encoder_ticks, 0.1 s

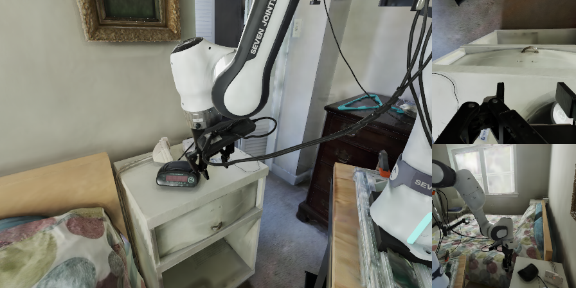R joints 16 20 -11 -141 -21 152 57, 453 6 278, -7 -23 -97, 51 83 -23, 63. Camera 211 499 633, 39 -81 -44, -90 -44 0
2231,2270,1924,449,1805,3783,2697,63

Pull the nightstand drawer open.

2386,2392,1851,445,1626,3825,2934,53
